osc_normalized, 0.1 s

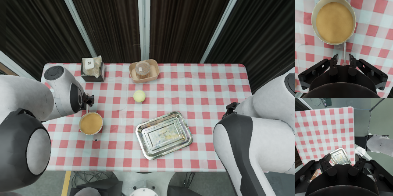R 324 -252 300, -3 1 -100, -100 0 3, 85. L 448 356 43, -1 -1 -100, -26 97 0, 38. Camera 177 -2 897, 37 5 -93, 11 -99 -1

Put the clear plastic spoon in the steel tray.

[0.000, 0.000, 0.000, 0.000, 0.000, 0.000, -1.00, 0.000, 0.001, -0.012, 0.000, 0.000, 0.000, 0.09]
